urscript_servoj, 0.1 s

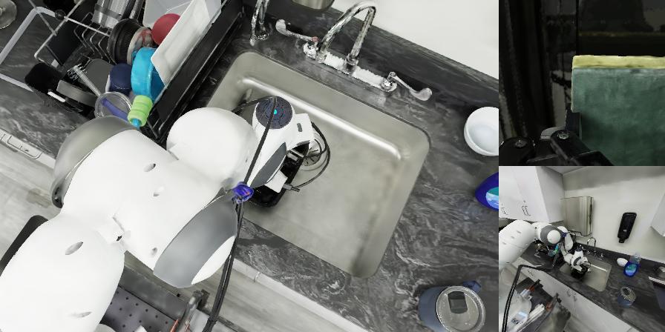R joints -15 54 4 -109 -9 168 -2, 606 -103 -114, 11 0 -99, 6 100 0, 66. Camera 255 -222 943, 26 15 -95, 48 -88 0
servoj([-0.2563, 0.9379, 0.0642, -1.8998, -0.1488, 2.9394, -0.0390])
rq_move(63)

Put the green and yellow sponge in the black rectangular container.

servoj([-0.2463, 0.9802, 0.0568, -1.8577, -0.1587, 2.9483, -0.0463])
rq_move(177)
